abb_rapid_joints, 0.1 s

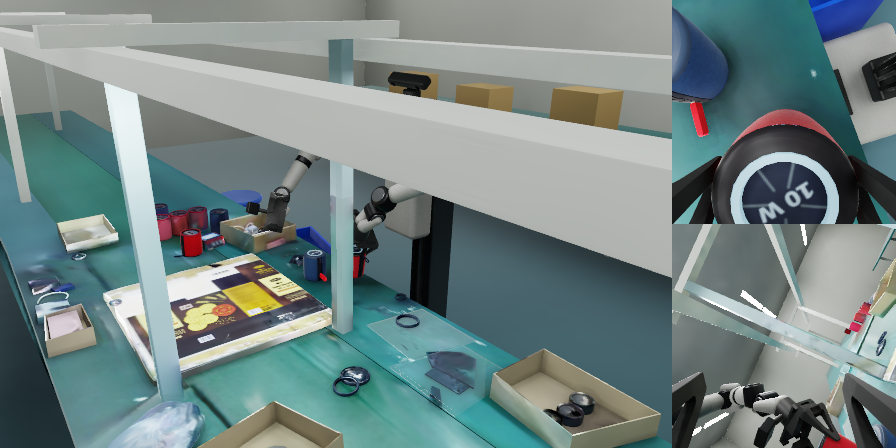R joints -17 71 -49 -91 112 19 -83, 398 -209 203, 44 79 42, 40 25 -88, 90. L joints -54 66 -86 -126 5 17 -40, 265 71 112, -10 -47 -88, -96 29 -4, 76. Camera 1289 1517 859, -52 -78 -34, -83 55 0
T_ROB_R: MoveAbsJ [-16.7,71.5,-49.1,-90.7,111.7,19.5,-83.3], vmax, fine, tool0;
T_ROB_R: g_MoveTo 89.7;
T_ROB_L: MoveAbsJ [-53.7,65.5,-86.1,-126.0,5.1,17.2,-39.6], vmax, fine, tool0;
T_ROB_L: g_MoveTo 75.9;

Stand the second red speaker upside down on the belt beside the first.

T_ROB_R: MoveAbsJ [-17.0,71.4,-50.8,-95.9,113.0,15.4,-78.6], vmax, fine, tool0;
T_ROB_R: g_MoveTo 89.8;
T_ROB_L: MoveAbsJ [-50.1,70.2,-80.8,-125.7,13.9,5.5,-34.5], vmax, fine, tool0;
T_ROB_L: g_MoveTo 61.9;
